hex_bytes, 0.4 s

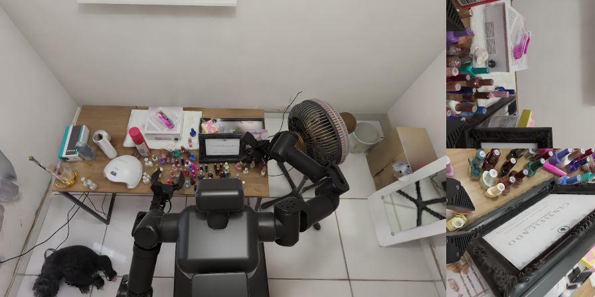R 111 1250 645, -43 87 25, 50 0 87, 29. L -268 1236 565, 10 29 95, 99 3 -11, 108. Camera 1361, 0 87 49, 100 0 0

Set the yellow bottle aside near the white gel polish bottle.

7F88007FE800800800BD0800800800800800800000
